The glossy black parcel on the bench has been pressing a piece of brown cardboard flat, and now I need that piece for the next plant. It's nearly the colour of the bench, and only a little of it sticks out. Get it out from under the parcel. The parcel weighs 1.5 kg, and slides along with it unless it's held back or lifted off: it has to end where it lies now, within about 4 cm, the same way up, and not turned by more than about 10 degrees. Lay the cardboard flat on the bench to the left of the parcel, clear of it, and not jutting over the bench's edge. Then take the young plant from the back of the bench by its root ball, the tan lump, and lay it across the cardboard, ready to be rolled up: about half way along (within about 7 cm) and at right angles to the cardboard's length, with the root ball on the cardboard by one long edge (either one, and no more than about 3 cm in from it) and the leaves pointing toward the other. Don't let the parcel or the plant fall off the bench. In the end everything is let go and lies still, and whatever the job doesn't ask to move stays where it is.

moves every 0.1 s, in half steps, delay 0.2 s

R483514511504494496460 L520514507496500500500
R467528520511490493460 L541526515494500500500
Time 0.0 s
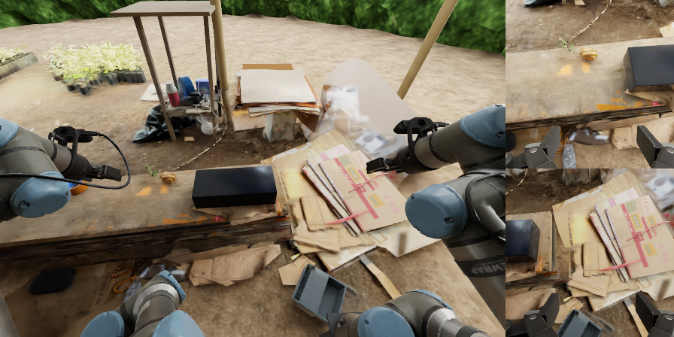C546 R605619361499586551600500501088 L388624360500588547600500501087

R435552538519482487460 L574550529488498499500
R419564547525478484474 L592562534486498499500
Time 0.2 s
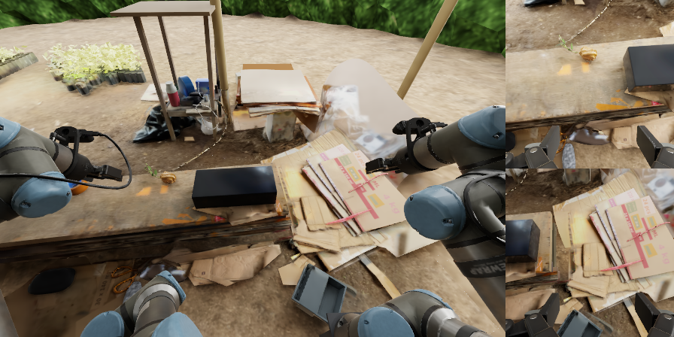C546 R604620362500585553600499503079 L390625361500589546600500501087

R402578555529472480489 L611576542482498499500
R400580557530470478500 L615576544482498499500
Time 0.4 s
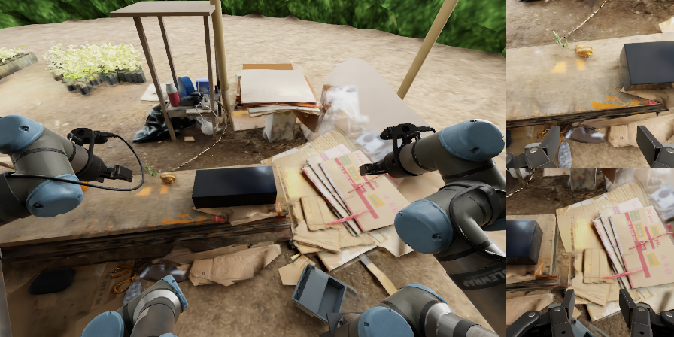C546 R598625366500582558600494508051 L396629364499590543600500501087

R396584559530468478500 L619580546482498499500
R396582561530468478500 L619580546482498501500
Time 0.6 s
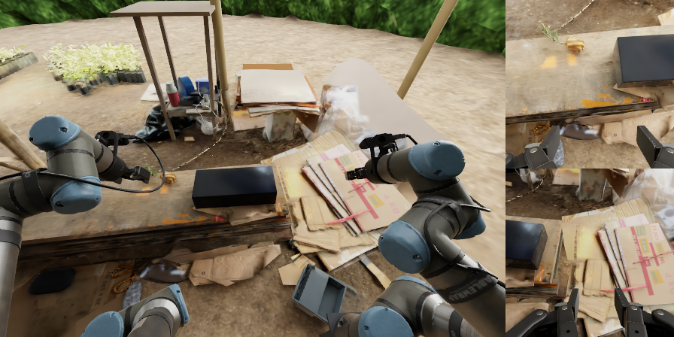C546 R589632371500576565598487516045 L406636367500592538600500502087

R394586561532468478500 L619580544482498501500
R396584559532470478500 L619578546482498501500
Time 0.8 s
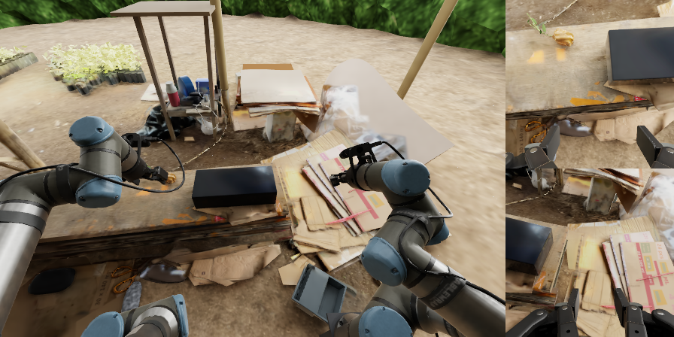C546 R580639376498570572595478524045 L417643371500594533600500502087

R394588553532470478500 L619576546482498499500
R394588549530468478500 L619576546482498499500
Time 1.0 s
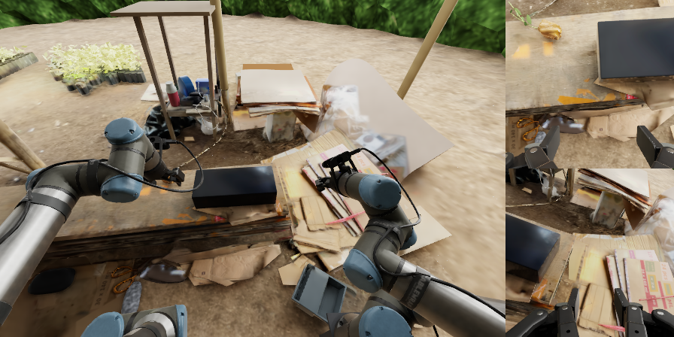C546 R570647382495562578590469530045 L428651375499596527600500503087

R393596537532468476500 L619578546482498499500
R396598527532466476500 L619578546482498499500
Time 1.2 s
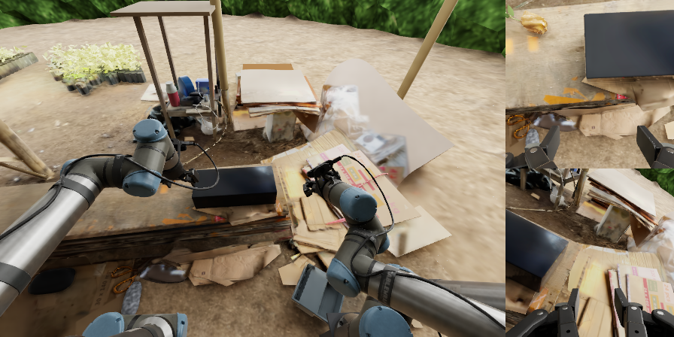C546 R561654387491555583585460535045 L439658379499598522600500504087

R403598509536464474500 L621578546482498499500
R410592502538462473500 L619578546482498499500
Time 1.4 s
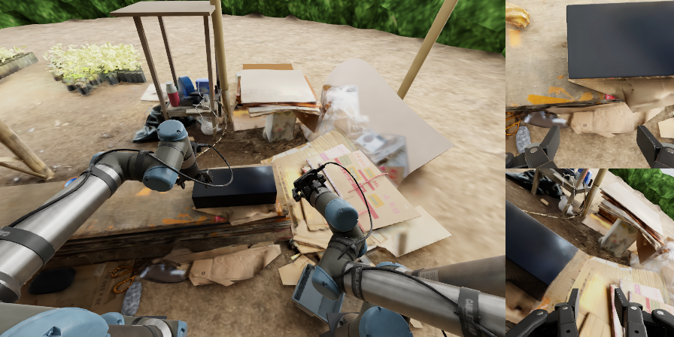C546 R551663390486547587578451539045 L449665383500599516600500504087

R419588486540460471500 L607584541482498499500
R421586481540460469500 L596588537482498501500
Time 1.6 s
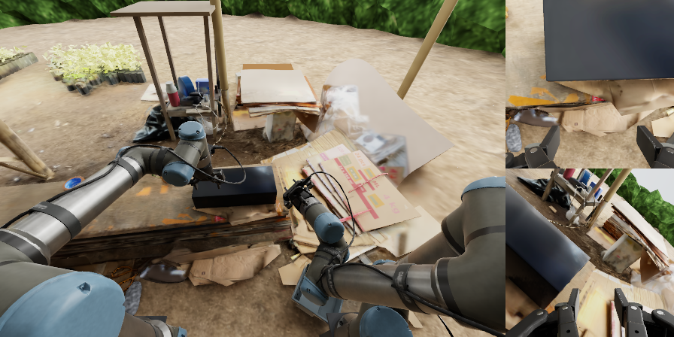C546 R543671391479538590569441541045 L460672388500599511600500505087

R426586471542458469500 L574592529486500499500
R424586465542458469500 L560592524492500499500
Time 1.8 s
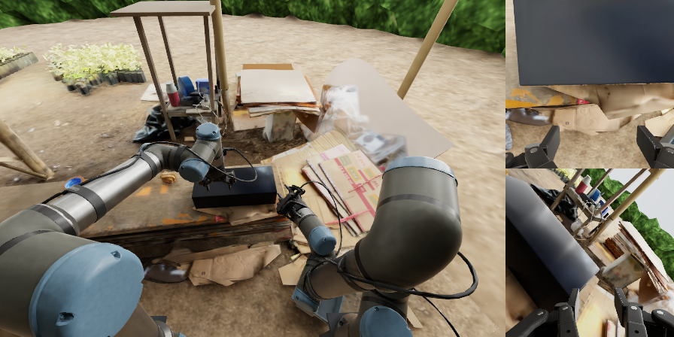C546 R535679390471529591558429541045 L470679391500600505600500505087

R427588455542458471500 L537590519
R427588451542458471500 L527588512
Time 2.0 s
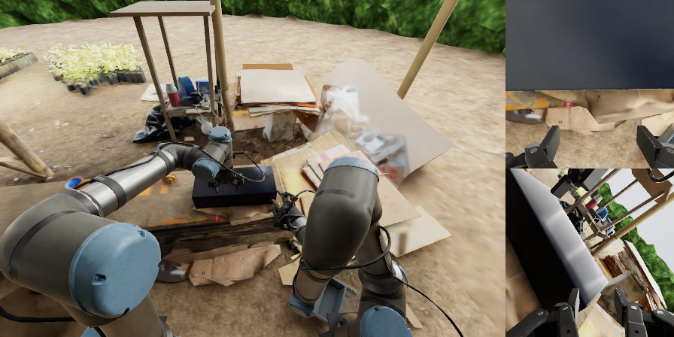C546 R528686387461520590545419537045 L476687394500600501600500505087

R429590447542458471500 L514584507
R429590447542458469500 L510580505
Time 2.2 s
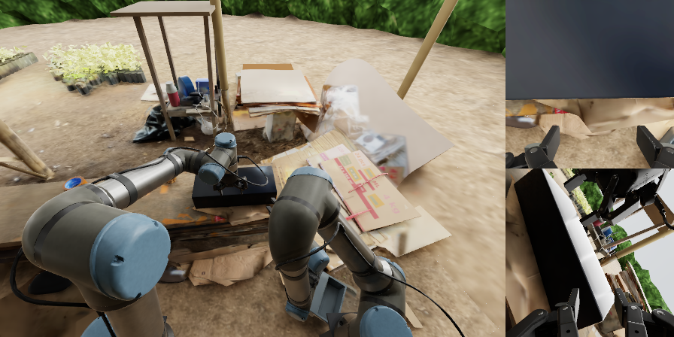C546 R522694383451512586533411531045 L480695395500600500600500505087

R431590449540460471500 L506568504
R431588453540460471500 L506560504
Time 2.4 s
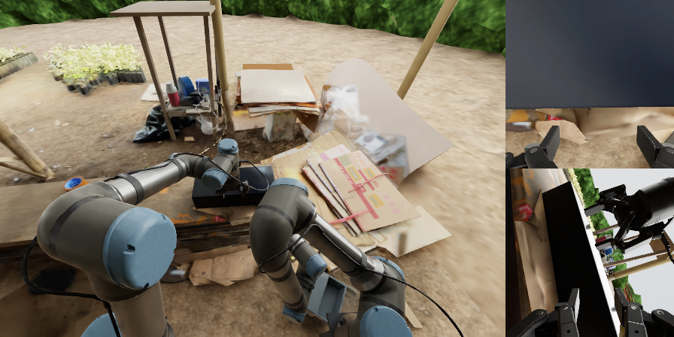C546 R515702379441506580521405523045 L481702396500600500600500505087

R436582474532470478500 L504536502
R439578490523480484500 L502518500
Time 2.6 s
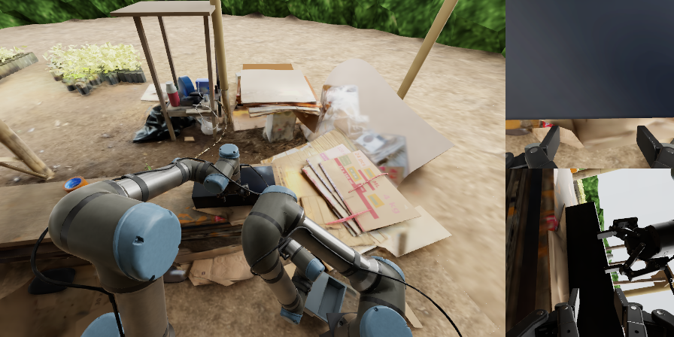C546 R509710374431502572510401512045 L481708397500600500600500505087

R451562507508492495500
R463550513
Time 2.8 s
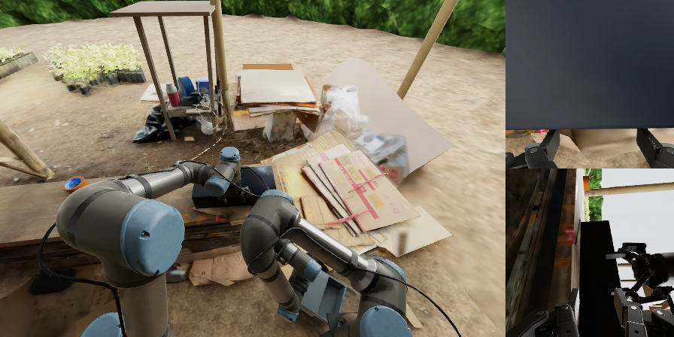C546 R503717371425500566502400503045 L482711397500600500600500505087

R481526511
R492512505
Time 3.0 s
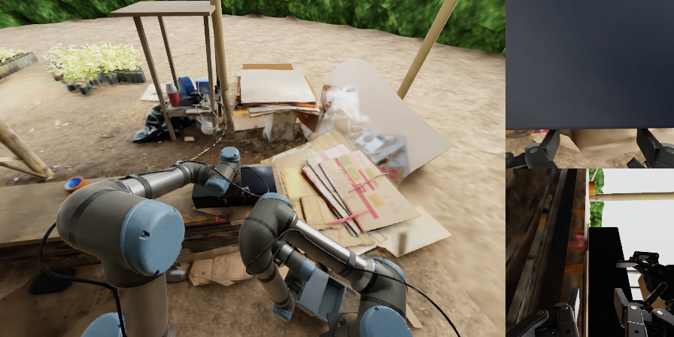C546 R499723372423500564500400500045 L482711397500600500600500506087

hold
hold
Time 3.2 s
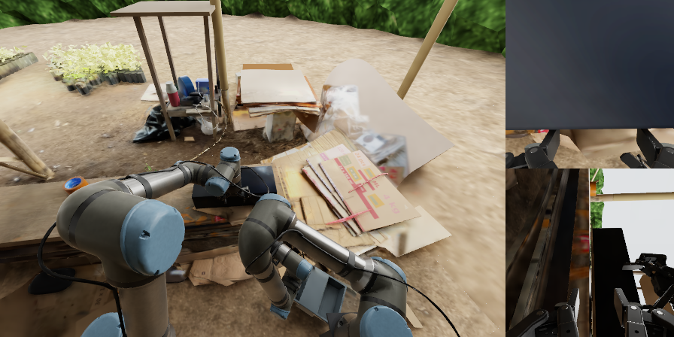C546 R497725373423500564500400500045 L482712397500600500600500506087

R487502511500500500485
R472502522500500500485
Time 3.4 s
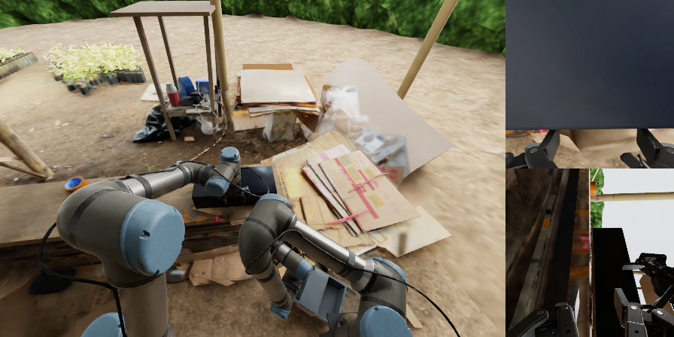C546 R497725373423500564500400500045 L482712397500600500600500506087

R459502535502500500486
R455500537
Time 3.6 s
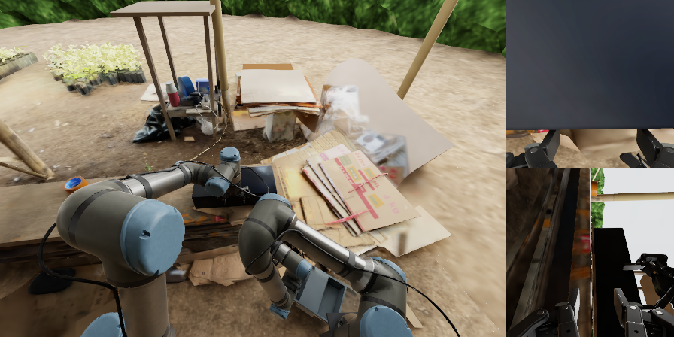C546 R496725374423500564500400501037 L482712397500600500600500506087

R459500535
R464498530
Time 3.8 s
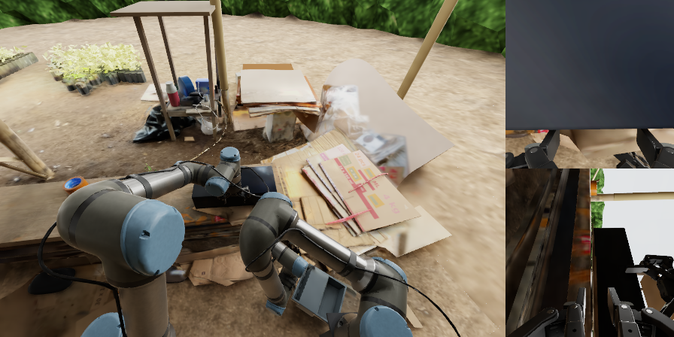C546 R492726377423500564500400500030 L482712397500600500600500506087

R479498519500500500470
R489498509500500500470
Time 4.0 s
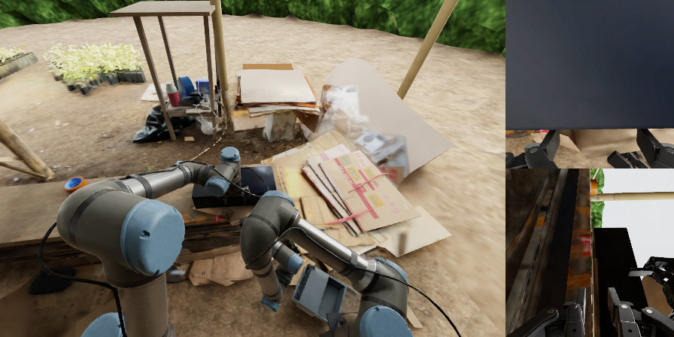C546 R489726380423500564500400500030 L482712397500600500600500506087

R500498502500500500471
R500498500500500500486
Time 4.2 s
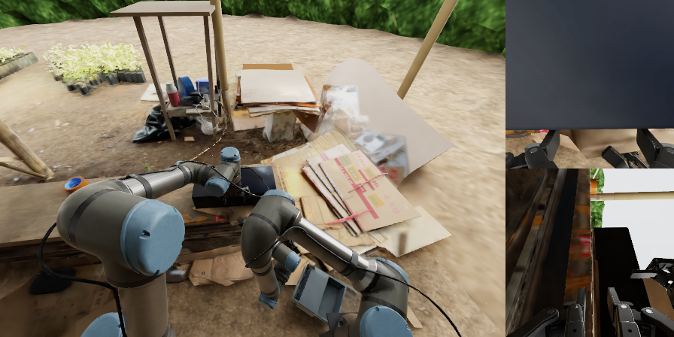C546 R487726382423500564500400500021 L482712397500600500600500506087

R500498500500500500495
R500498500500500500495
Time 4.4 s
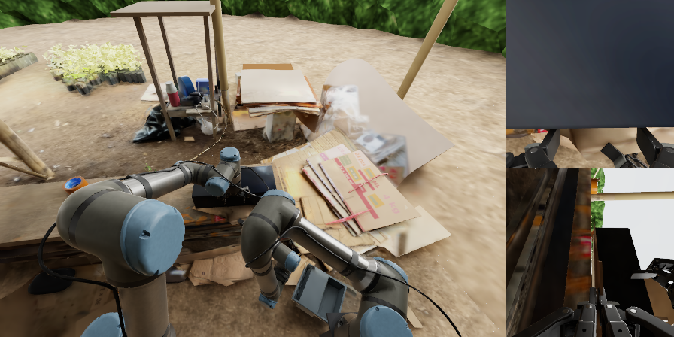C546 R487726382423500564500400500005 L482712397500600500600500506087

R500500500500500500495
hold
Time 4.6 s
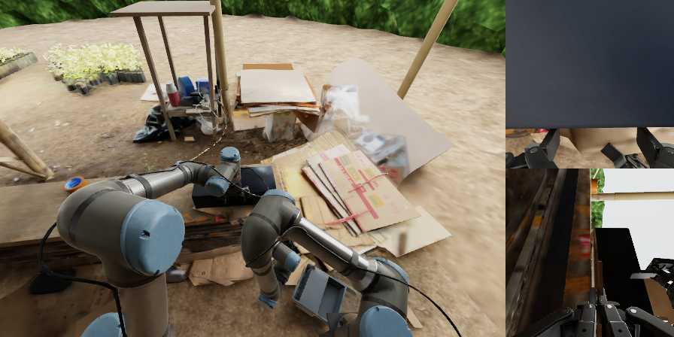C546 R487726382423500564500400500005 L482712397500600500600500506087

R500490498494500500495
R500478494486500499495 L500498500
R501476484486500499495
R500482476490500499495 L500496500
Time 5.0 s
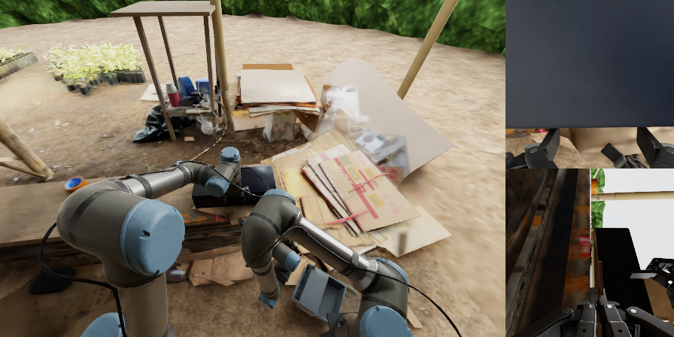C546 R487725382423502564499400502005 L482712397500600500600500506087

R498494472 L500494500
R500496470 L500494500
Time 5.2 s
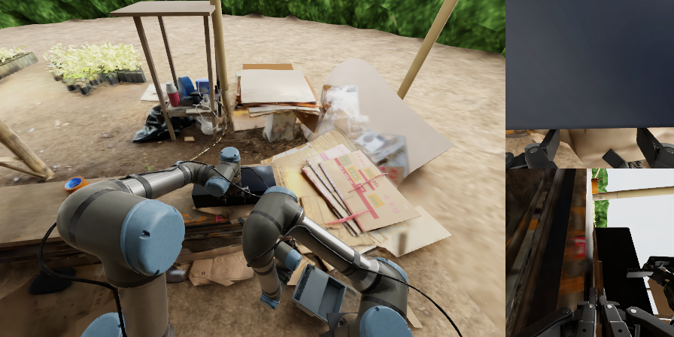C546 R487723380423505564499400507005 L482712397500600500600500506087

R501500460 L500492502
R503502450 L500492502
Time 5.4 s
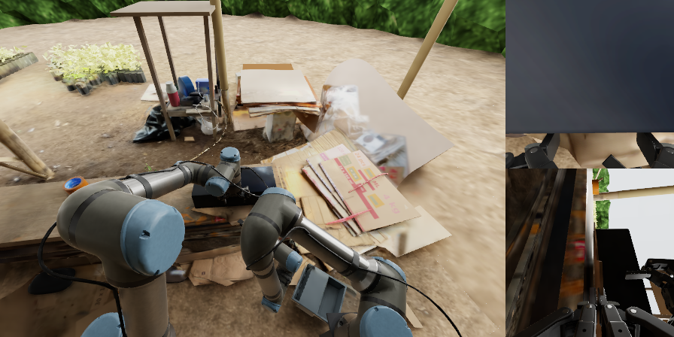C546 R487722378423506564499400508005 L482712396500600500600500506087

R502502442 L500492502
R502502440 L500494502
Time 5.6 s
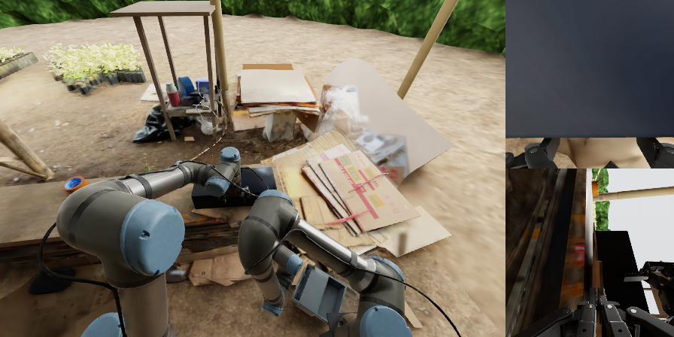C546 R487722375423506564499400508005 L482712396500600500600500506087

R502502438 L500494504
R502502438 L500496504
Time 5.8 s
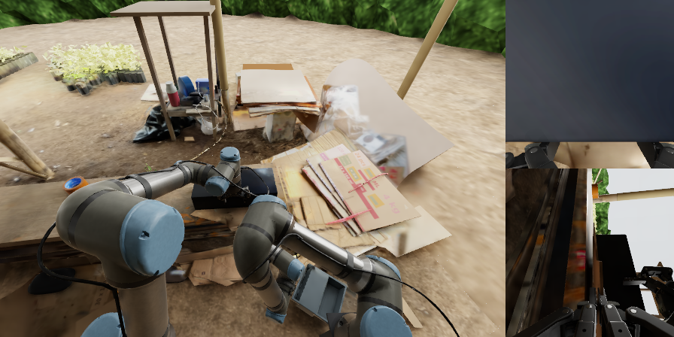C546 R487722370423505564499400508005 L482711396500600500600500506087

R504502438 L500496502
R502502438
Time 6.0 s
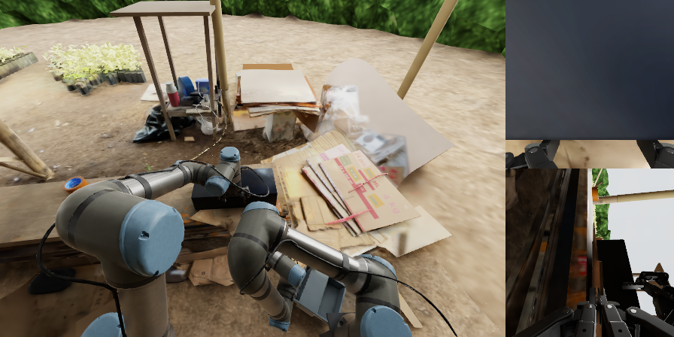C546 R488722364423505564499400508005 L482711396500600500600500506087

R504502438
R502502438
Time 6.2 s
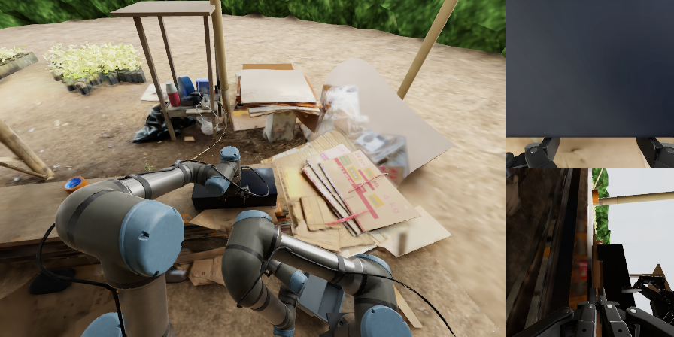C546 R488722359423505564499400508005 L482711397500600500600500506087

R504504442
R502504448
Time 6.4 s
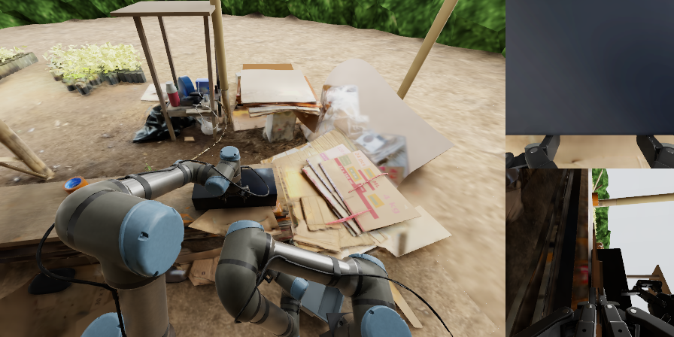C546 R488721353423505564499400508005 L482711397500600500600500506087

R502502470
R501502486
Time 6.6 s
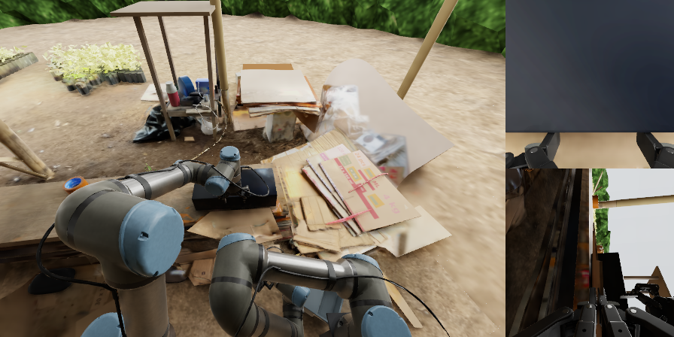C546 R489722348423505564499400508005 L482711397500600500600500506087

hold
hold
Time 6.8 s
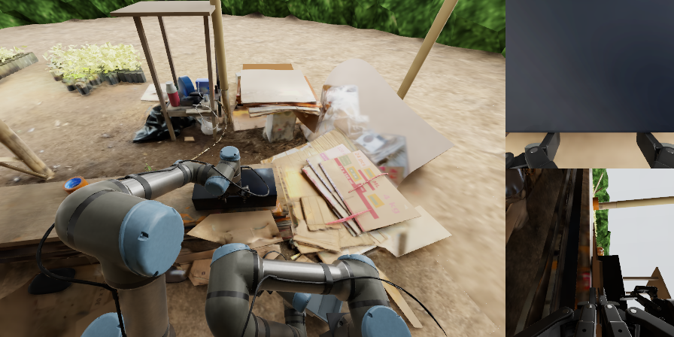C546 R489722346423505564499400508005 L482711397500600500600500506087

hold
R492478499502498500495 L500476500
R482454499504498500495 L500450500
R468412500508500501495 L502402498
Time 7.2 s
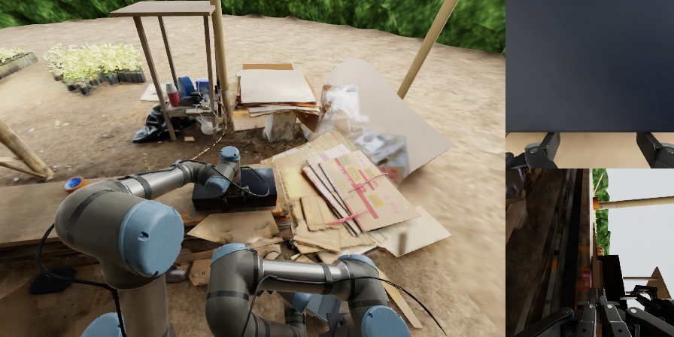C546 R489722345423505564499400508005 L482710397500600500600500506087

R460390501508500501495 L502376498
R437374510510500501495 L496350498
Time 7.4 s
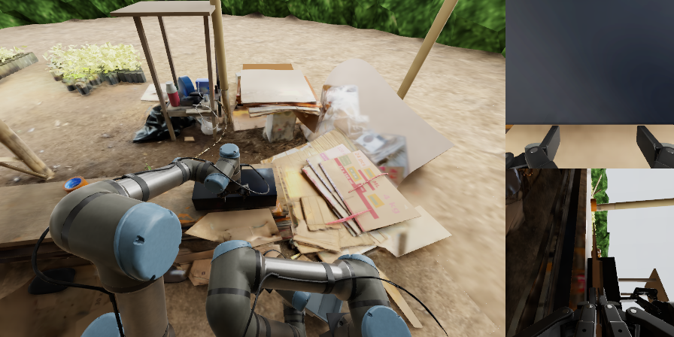C546 R487717345423504563499400506005 L482705396500600500600500506087

R421378519510500501495 L488344499
R391414543506500502495 L460350501
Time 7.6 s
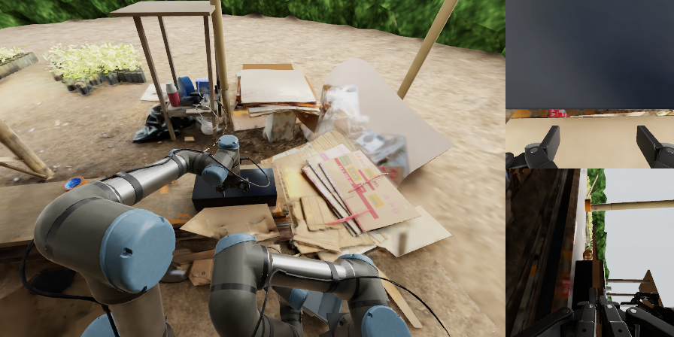C546 R483707346423503564499400503005 L482693396500600500600500506087

R374448557 L435360506
R361484575 L401386507500496500500
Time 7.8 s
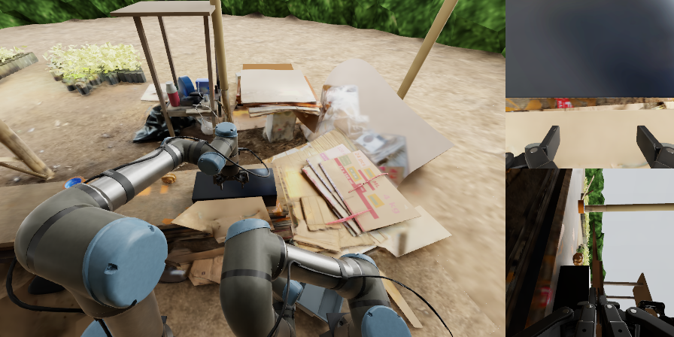C546 R475696348423501564499400500005 L480679396500600500600500506087

R360492577 L385402512
R360500579 L369422511500494500500
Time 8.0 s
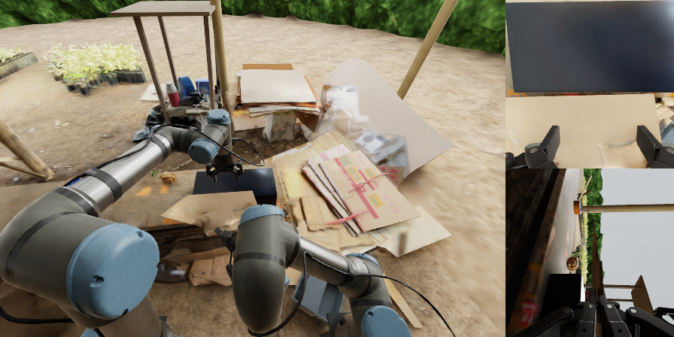C546 R463693353423500563500400500005 L474668396500600500600500506087

R360502579 L367426513
R360504577 L365432513
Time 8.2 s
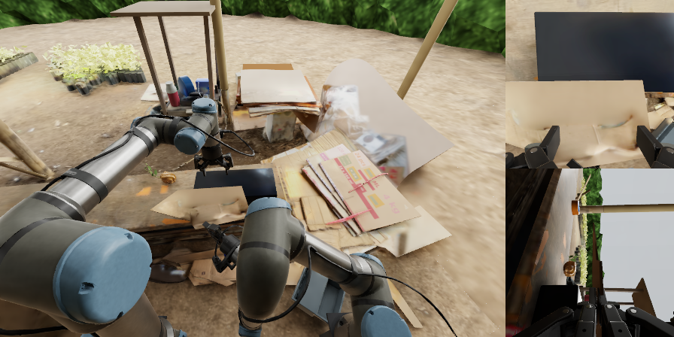C546 R451692360423500563500400500005 L463659397500600500600500507087

R360504577 L365432515500496500500
R361506569 L373436513
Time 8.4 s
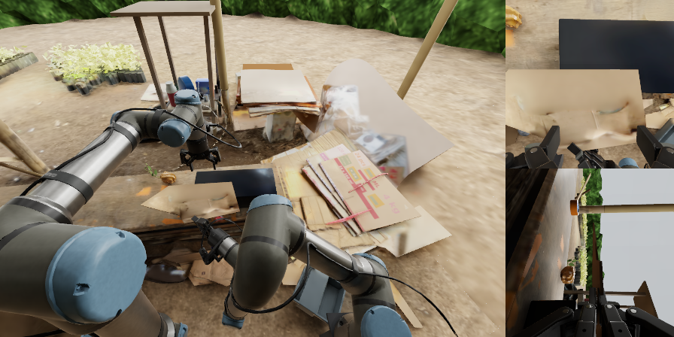C546 R438692367423500563500400500005 L451653398500600500600500509087

R359506563 L381438512
R360506551 L411454508
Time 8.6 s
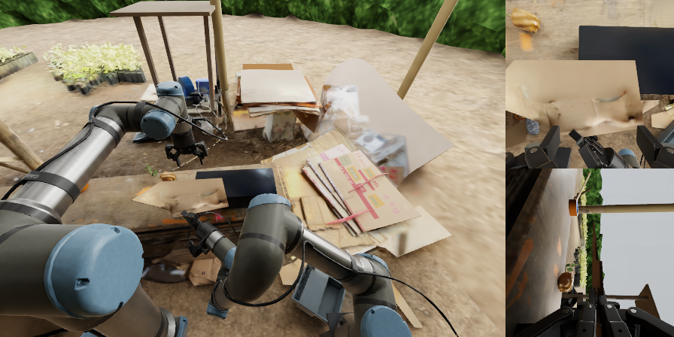C546 R425692374423500563500400500005 L438647400500600500600500510087

R359506542 L435466506500498500500
R362506531 L472484502
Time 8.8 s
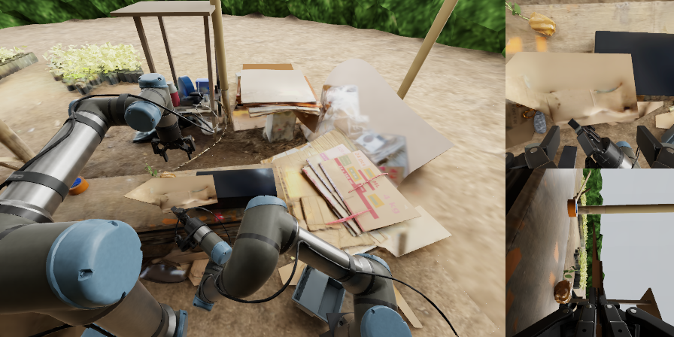C546 R412693379423500563500400500005 L428642401500600500599500510087

R362508523 L488492501
R369508511
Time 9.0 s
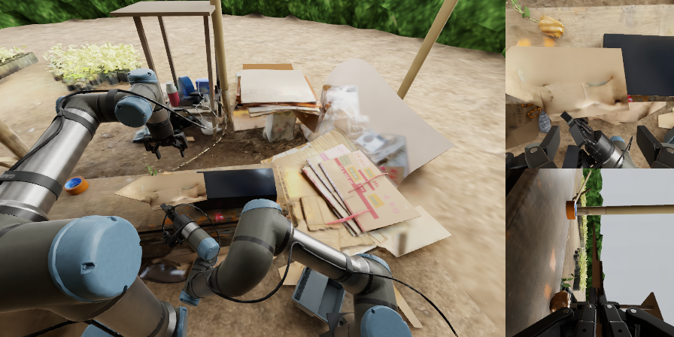C546 R400693383423500563500400500005 L423639401500600500599500511087

R375508507500502498495
R406506504
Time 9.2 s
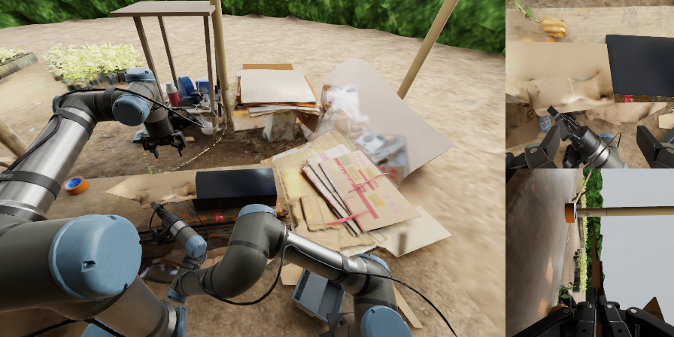C546 R387694385423500563500400500005 L422639401500600500599500511087

R430506501
R466504500
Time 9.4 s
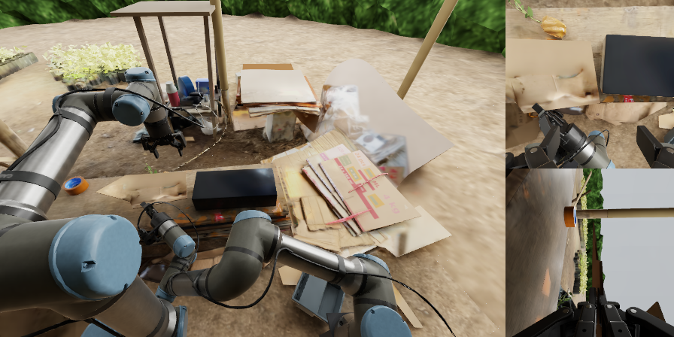C546 R377694385423500564500400500005 L422639401500600500599500511087

R484504499
hold
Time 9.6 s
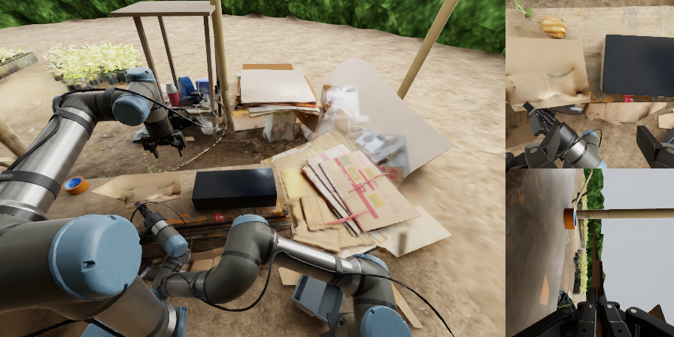C546 R371694386423500564500400500005 L422639401500600500599500511087

hold
hold
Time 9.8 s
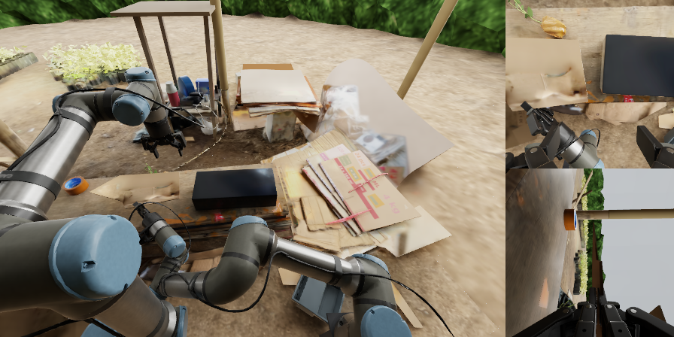C546 R370695386423501564500400500005 L422639401500600500599500511087

R500512502492500499495
R500524506484500499495
R499536508476498498495
R501534512474498500495
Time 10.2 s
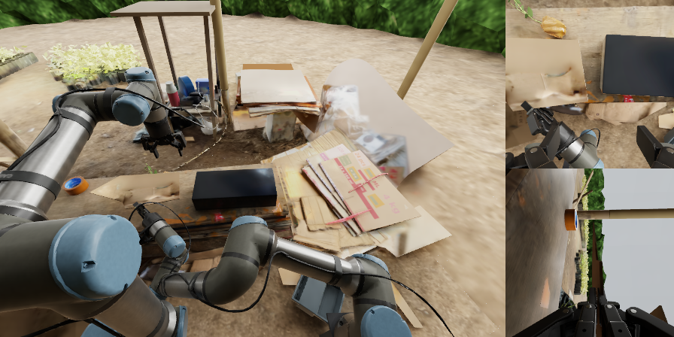C546 R370696386423502564499400503005 L422639401500600500599500511087

R501538512472498500495
R501538512472500500495
